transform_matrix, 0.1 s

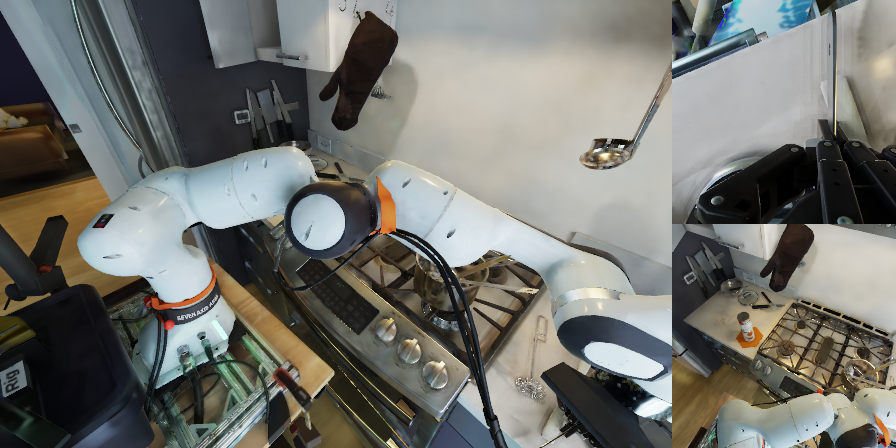R 351 -702 27, -3 2 -100, 48 88 1, 3. Camera -70 -517 630, 59 56 -59, 68 -73 -1
matrix: -0.875 0.483 -0.026 0.351 0.483 0.875 0.021 -0.702 0.033 0.006 -0.999 0.027; gripper: 0.003

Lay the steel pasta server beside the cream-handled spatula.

matrix: -0.875 0.483 -0.026 0.351 0.483 0.875 0.021 -0.701 0.033 0.006 -0.999 0.028; gripper: 0.022
